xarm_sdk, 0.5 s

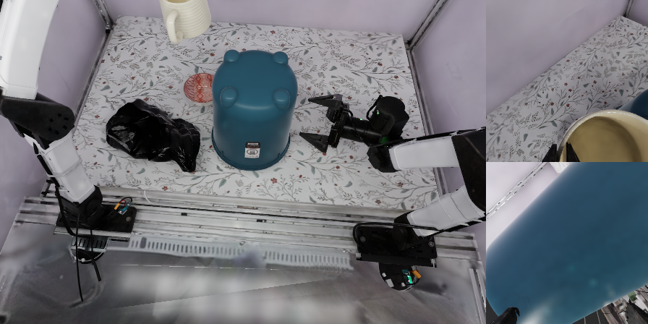R 273 -143 152, 26 96 -10, -58 7 -81, 94. L 412 193 410, 66 -45 -60, -64 -75 -14, 8. Camera -155 4 768, 42 2 -91, 8 -100 2
right.set_servo_cartesian([272.7, -142.9, 152.0, -97.1, 35.3, -19.5])
right.set_gripper_position(845)
left.set_servo_cartesian([411.7, 193.2, 410.3, -167.0, -51.9, -50.8])
left.set_gripper_position(71)

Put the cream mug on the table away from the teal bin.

right.set_servo_cartesian([272.6, -142.7, 152.2, -97.1, 35.2, -19.4])
right.set_gripper_position(848)
left.set_servo_cartesian([463.3, 204.0, 394.7, -164.2, -55.0, -53.3])
left.set_gripper_position(0)
